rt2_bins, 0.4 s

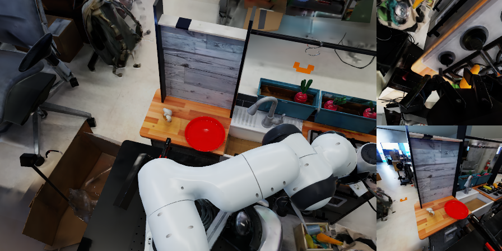R 514 -625 72, 33 -32 -89, 69 72 0, 51. Camera -185 -96 1265, 50 15 -85, 29 -96 0

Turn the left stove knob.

0 127 202 126 174 172 133 106
